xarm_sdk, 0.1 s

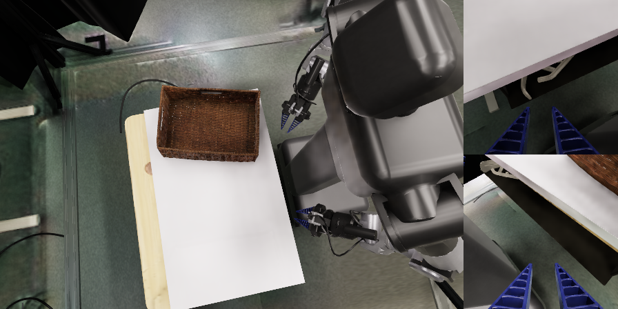R 56 -187 -17, 49 63 -61, 76 -65 -5, 29. L 84 172 -35, 71 -35 -61, -43 -90 2, 28. Camera 356 169 1186, -4 -23 -97, -98 18 0
right.set_servo_cartesian([55.8, -187.4, -17.3, -174.8, -52.5, 45.3])
right.set_gripper_position(237)
left.set_servo_cartesian([84.4, 171.9, -35.5, 177.7, -52.6, -23.4])
left.set_gripper_position(231)

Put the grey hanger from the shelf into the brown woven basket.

right.set_servo_cartesian([55.8, -187.4, -17.4, -174.9, -52.6, 45.4])
right.set_gripper_position(232)
left.set_servo_cartesian([88.4, 174.4, -40.5, 178.1, -52.0, -17.7])
left.set_gripper_position(228)
